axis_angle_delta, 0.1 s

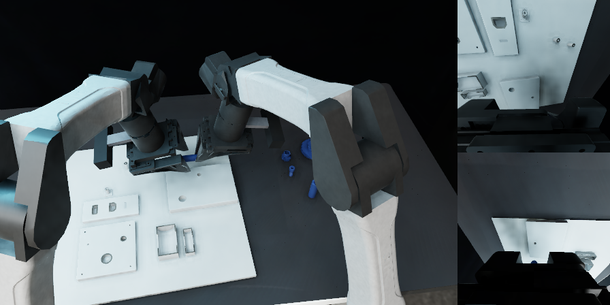R 403 -15 99, 15 19 -97, -99 1 -15, 12. L 402 14 95, 14 -20 -97, 99 0 15, 50. Camera -115 0 707, 64 -10 -76, -15 -99 0

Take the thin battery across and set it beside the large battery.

right position: 0.1 0.0 -0.1; rotation: -0.31 0.82 0.48 0.4; gripper: 0.0
left gripper: 5.0
